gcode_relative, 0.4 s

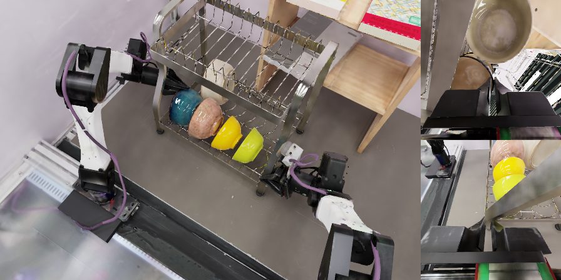R 256 -71 107, 1 96 -29, 100 -2 -4, 12. L 370 260 147, 41 -90 -18, 45 2 89, 6. Camera -165 -161 984, 43 27 -86, 53 -85 0

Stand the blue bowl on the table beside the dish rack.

T1 G91 G1 X-1.5 Y1.4 Z0.8 A0.9 B0.7 C1.0 S0.0
T2 G91 G1 X-1.7 Y-6.8 Z3.3 A0.9 B0.0 C-0.8 S0.0
